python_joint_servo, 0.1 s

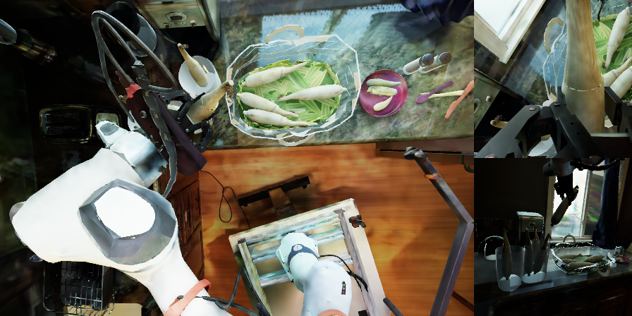R joints 63 2 -35 -105 -49 106 -53, 605 120 631, 41 -61 -67, -91 -23 -35, 41. Camera 490 51 1066, -4 9 -100, -31 -95 -7
arm.servo_j([1.093, 0.028, -0.604, -1.835, -0.864, 1.849, -0.924])
arm.gripper.move(0.041)

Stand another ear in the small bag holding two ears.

arm.servo_j([1.122, 0.090, -0.574, -1.811, -0.902, 1.843, -0.966])
arm.gripper.move(0.003)
